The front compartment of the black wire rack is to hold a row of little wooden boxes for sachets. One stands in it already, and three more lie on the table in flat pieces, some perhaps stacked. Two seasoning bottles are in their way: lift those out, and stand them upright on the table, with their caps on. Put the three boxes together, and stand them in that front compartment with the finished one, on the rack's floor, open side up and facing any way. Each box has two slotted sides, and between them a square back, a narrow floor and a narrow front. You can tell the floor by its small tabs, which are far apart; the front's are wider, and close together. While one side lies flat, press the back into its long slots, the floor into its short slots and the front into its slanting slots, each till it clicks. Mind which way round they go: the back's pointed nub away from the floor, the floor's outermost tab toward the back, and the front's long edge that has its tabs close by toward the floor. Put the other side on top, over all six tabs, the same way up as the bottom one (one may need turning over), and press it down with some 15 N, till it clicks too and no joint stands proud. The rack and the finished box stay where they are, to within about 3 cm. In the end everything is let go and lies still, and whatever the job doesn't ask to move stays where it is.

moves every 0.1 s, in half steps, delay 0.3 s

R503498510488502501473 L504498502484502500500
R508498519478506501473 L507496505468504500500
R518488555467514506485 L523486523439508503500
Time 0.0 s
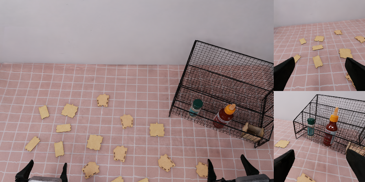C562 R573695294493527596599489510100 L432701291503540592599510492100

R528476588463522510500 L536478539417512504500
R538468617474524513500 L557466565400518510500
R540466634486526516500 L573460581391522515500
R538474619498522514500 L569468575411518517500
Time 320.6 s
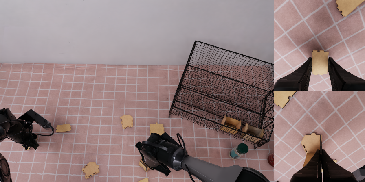C562 R516722295501600499572499431002 L402727316500600500582500443030

hold
hold
R500500502
R498504502
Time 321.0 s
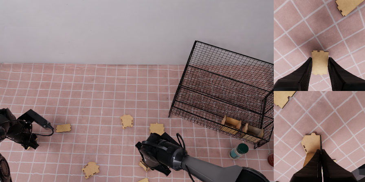C562 R516722295501600499572498431002 L402726316500600500582500442030

R498506502
R498506504
R498506502 L524492499503484490490
R498506502 L551484496506468483490
R498504504502502502514 L602468490507440463490
R498502502500502502509 L643458485505418446490
R498484502500502502506 L671450485500406434490
R500466500 L677446485495404427490
R498442500502498500500 L673446487485412424490
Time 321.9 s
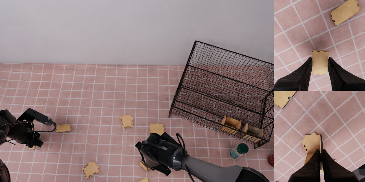C562 R516722295501600499572498431008 L410722316509599505591494460030

R498424498504496502500 L667446488479420423490
R485416504521478509509 L663444488469430424490
R473414509537460515509 L661444485463436423490
R455408519556438519505 L665440484451442420490
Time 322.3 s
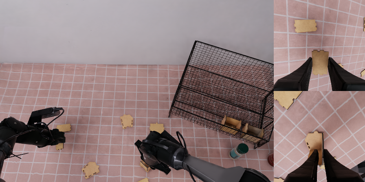C562 R515716296501600500573500431011 L440713313544589516588454514030

R442402527568426524500 L669438484441446418490
R434400530574422523500 L671434485431452419490
R432398528574424523500 L671434485423458420490
R441410523564436518500 L639448487429470435490
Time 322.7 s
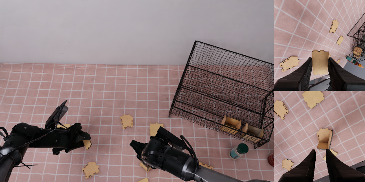C562 R511703298491598519586517451020 L462705311567572517558434547030

R449422518555446513500 L606462489440478448490
R471452509533466508500 L559480493463488469490
R486474502518482504500 L528492499480494483490
R496490500506492503500 L512500499491498493490
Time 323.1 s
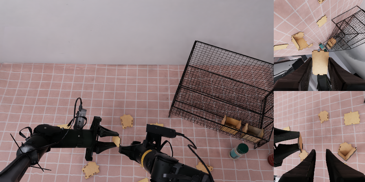C562 R499687303465581547592538502020 L489694309589545511518445581030

R498494498 L508502499493498495490
R500494498 L506502499495498495490
R500496498 L506502499494498497490
R500496498 L504502498
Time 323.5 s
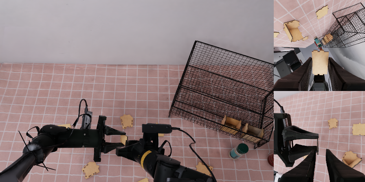C562 R498685303461577550592538511020 L492693309591541510513449585030

L502502498
hold
hold
hold
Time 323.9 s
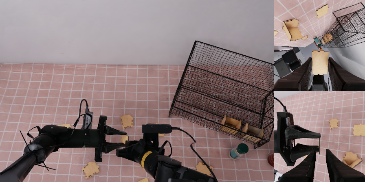C562 R497684303460577550591539513020 L493693309591540510512451586030

hold
R495508505
R493514511
R485526522
R484540534
R486540533
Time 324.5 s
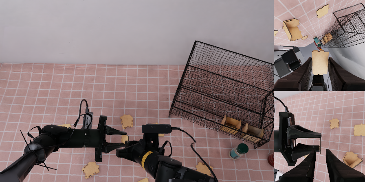C562 R497684303459576550591540514020 L493693309591540510512451587030

R489532527
R496520520
R498514514
R501510510
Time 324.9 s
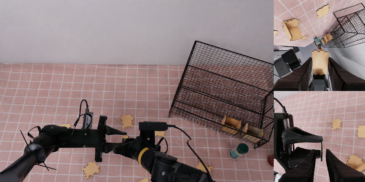C562 R494689307458576549590541514020 L493693309591540510512451587030

R501510508
R501510508
R501510508
R501508506500502498480
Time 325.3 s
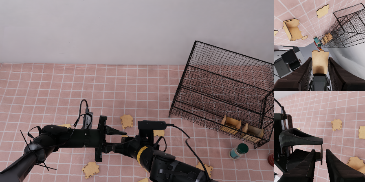C562 R494689307458576549590541514020 L493693309591540510512451587030

R502504504500502500480
R500500502500502500493
hold
hold
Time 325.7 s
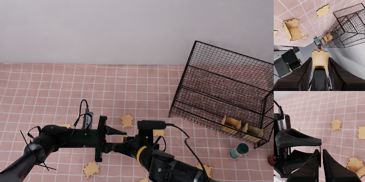C562 R494690308459577550591540513002 L493693309591540510512451587030

hold
hold
hold
hold
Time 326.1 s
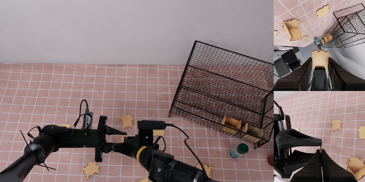C562 R494690308459576550591540513002 L493693309591540510511451587030

hold
L500500498500500498520
L500500498500500498520
L500500498500500500514
hold
L500500504
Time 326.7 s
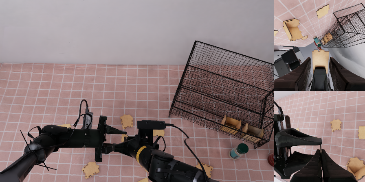C562 R494691308460577550591539513002 L493693308591539510512452587048

L500500504
L500500504
L500500504
L500500504
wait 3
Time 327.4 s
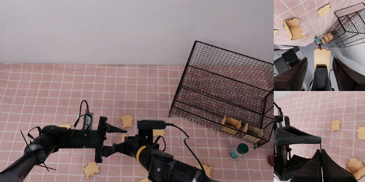C562 R494691308460577550591539513002 L493693308591540510512452587049

hold
hold
R512514499485514492499 L484492500
R522528501470528482499 L468486496
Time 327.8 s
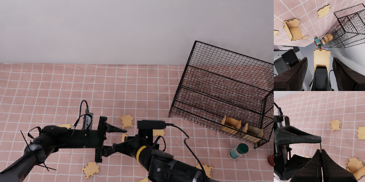C562 R494691308460577550591539513002 L493694308591540510512452587049

R541554497443548469499 L439480507502494500500
R558576489420560458499 L418476512502488500500
R561584481414556461499 L417482522502484500500
R556584473417550470499 L426486527500480500500
R540588469442532481499 L456494515500488500500
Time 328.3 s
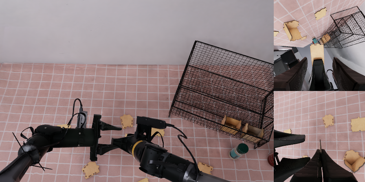C562 R498695309479591537595528484002 L485691311590540516507451587049

R528590467465518486499 L479496504
R518580472483506490499 L495498495
R515572476491502493499 L499498492
R508548485495502495499 L499498492
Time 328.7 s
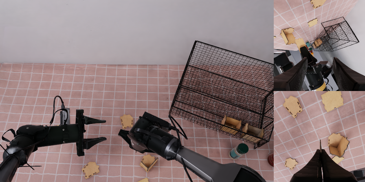C562 R505708305497600504590505458002 L476689316588540525498451587049

R503528490 L499498492
R501516494 L499500494
R503512494 L498500496
R503512494
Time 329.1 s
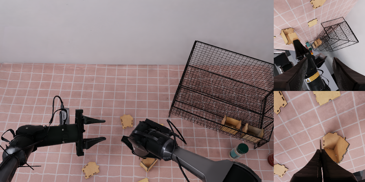C562 R507715303499600501590501457002 L476689315589540524498450587049

R503510494
R503510494
R503508494
R500504496
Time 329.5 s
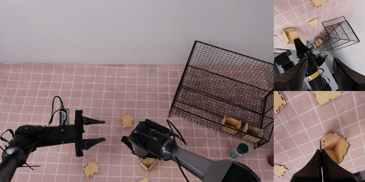C562 R507716303500600501590501457002 L476689315589540523499451587049

hold
hold
hold
R502500496 L497512494510510513521
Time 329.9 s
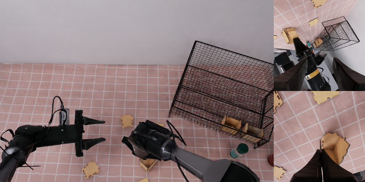C562 R507717302500600500590500456002 L476689315589540523499451587049

R507500495 L494524485519520524521
R509504493500498502499 L487544476537540547511
R509504493 L481560472549552564500
R504508497 L477568471554562569500
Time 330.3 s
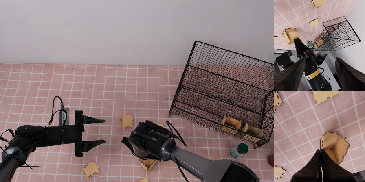C562 R508718302501600500590499456002 L475690313588543521505447585069

R500510502 L475568471552566567500
R500508504 L473566473551574565500
R500508504 L473566475551580563500
R500508502 L473564477549586560500
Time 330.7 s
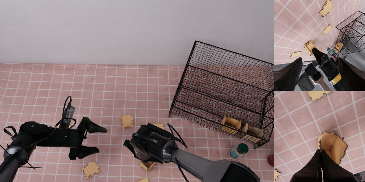C562 R509721300501600499590499456002 L473700307575566508550437560070

R500506502 L473562477549590558500
L474562479546594554500
L474560481542596551500
L476560481537596547500
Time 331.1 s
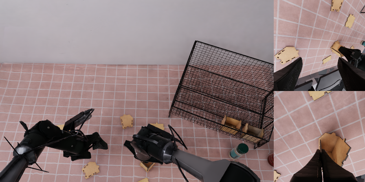C562 R508722301500600500590500456002 L469710301550586496586450510070

L476560481531594544500
L476562479525598541500
L476562479523602541500
L480552483518588534500
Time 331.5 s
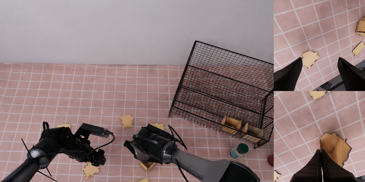C562 R508722301499600500590501456002 L465718296524597495585476453070

L485542488513572526500
L492528497508542515500
L498518500505520507500
L502512502504508502500
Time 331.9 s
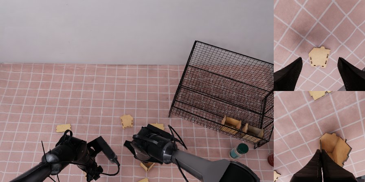C562 R508722301499600500590501457002 L461725293504600497557495418070

L502510502
L502510502
L502510502
L502508502
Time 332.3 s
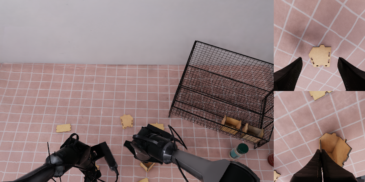C562 R508722301499600500590501457002 L461727292500600499546499411070

L502504502
hold
hold
hold
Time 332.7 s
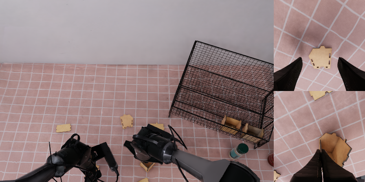C562 R508722301499600500590501457002 L461728293500600499545499411070

R507508495497500496499 L500508498
R514514488495500491499 L502514498500498498500
R536536468484500480499 L502522498500498498491
R558560451475500471499 L502526500500498498491
R581580433469500460499 L502522500500498498495
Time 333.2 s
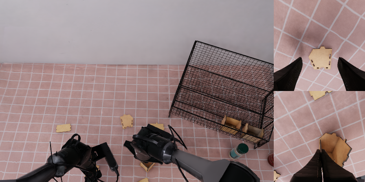C562 R508722301500600500590500457002 L461729292500600499545500411070

R599598417460500449499 L504518500
R603600414460500447499 L504510498
R606596410460502447499 L504504498
R605596412462502447499 L504504498
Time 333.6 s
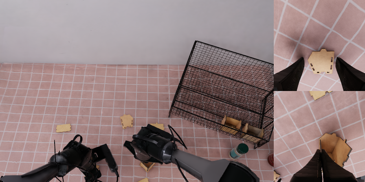C562 R508722301500600500590500457002 L460732293499600500545500411062

R603596414464502447499 L504504498
R603594414464500447499 L504504498
R603596416464502447499 L504504498
R500500500500500500499 L500500500500500500500
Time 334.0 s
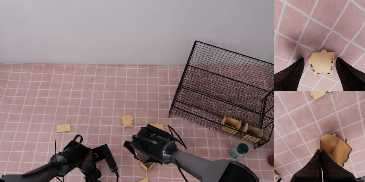C562 R508722301500600500591500457002 L460733293499600500544500410062

R500500500
R510508485497500496499
R516516482495500493499
R512510487495500495499 L500500500500500500480
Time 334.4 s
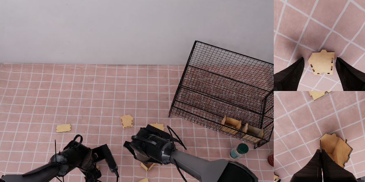C562 R509723300501600500590499457002 L460733293499600500544500410062

R509504491496502498499 L500500500500500500480
R505498495498502500499 L500500500500498500489
R502492500500502504499 L500500500500498500491
R502492498 L500500500500500500491
R500494496 L500500500500500500491
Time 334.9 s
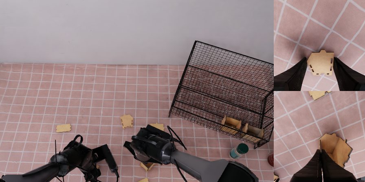C562 R509723300501600501590500457002 L460733293499600500544500410051

R502494498 L500490500498498500490
R502494498 L500478498498496498490
R502494496 L502470498
R502494496 L504462500498494498490
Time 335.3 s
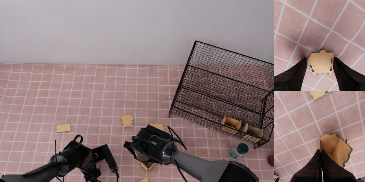C562 R509723300500600501591500458002 L460733293499600500544500410051

R502494498 L504470502500494498490
R500494500 L502480502
R500496502 L502486502
R500496502 L502488502
